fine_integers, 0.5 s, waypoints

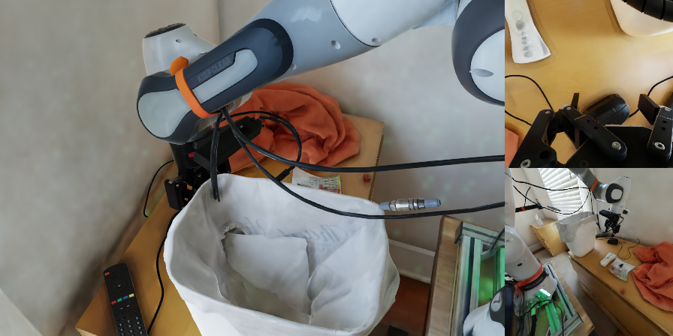R 579 14 117, -21 16 -96, 21 97 11, 83. Camera 289 441 744, 29 -64 -71, -91 -41 0
57910,1449,11707,-2936,-28891,-1993,8323

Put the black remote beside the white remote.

66403,16345,12210,-8926,-28206,-774,8359
